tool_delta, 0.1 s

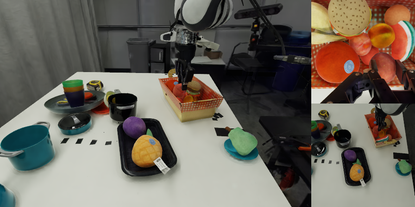R 108 278 655, 1 100 2, 26 1 -96, 34. Camera 399, 0 48 88, 100 0 0

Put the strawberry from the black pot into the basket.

R505514517499499498467
